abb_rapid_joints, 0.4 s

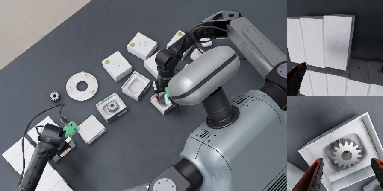R joints 20 155 -64 -14 -86 -59, 327 -87 57, -14 8 -99, 51 86 0, 57. L joints -33 114 -58 22 77 27, 419 374 145, 25 1 -97, -97 -6 -25, 91. Camera -81 399 1390, 32 -28 -90, -66 -75 0
T_ROB_R: MoveAbsJ [20.4,154.6,-63.9,-14.3,-85.5,-59.1], vmax, fine, tool0;
T_ROB_R: g_MoveTo 56.5;
T_ROB_L: MoveAbsJ [-33.0,114.1,-57.8,21.7,77.2,27.5], vmax, fine, tool0;
T_ROB_L: g_MoveTo 91.3;

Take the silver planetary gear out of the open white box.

T_ROB_R: MoveAbsJ [17.9,154.9,-65.9,-16.4,-85.0,-60.4], vmax, fine, tool0;
T_ROB_R: g_MoveTo 54.8;
